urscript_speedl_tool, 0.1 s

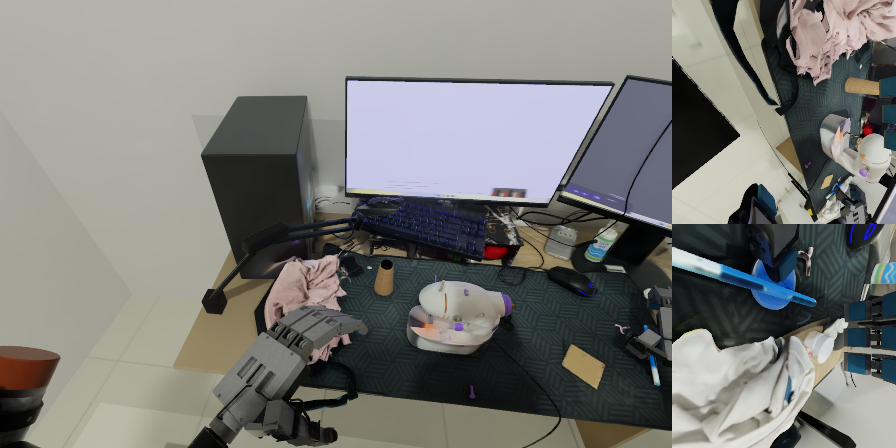R 737 706 394, 40 89 20, -75 44 -48, 83, tips -99 -57 141, -129 -154 145, -100 -170 142, -73 -188 139. L -22 589 216, 42 91 0, 10 -5 99, 145, tips -105 36 147, -158 206 126, -127 222 126, -95 235 127. Base. Camera 743, -1 66 75, 100 1 0

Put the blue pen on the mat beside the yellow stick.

speedl(in_tool([0.011, 0.048, -0.025, 0.00, 0.00, 0.00]), a=5) # right
rq_move(94) # right
set_thumb([0.000, 0.000, 0.000]) # right
set_index([0.000, 0.000, 0.000]) # right
set_middle([0.000, 0.000, 0.000]) # right
set_ring([0.000, 0.000, 0.000]) # right
speedl(in_tool([0.000, 0.000, 0.000, 0.00, 0.00, 0.00]), a=5) # left
rq_move(1) # left
set_thumb([0.000, 0.000, 0.000]) # left
set_index([0.000, 0.000, 0.000]) # left
set_middle([0.000, 0.000, 0.000]) # left
set_ring([0.000, 0.000, 0.000]) # left
set_base([0.000, 0.000, 0.00])
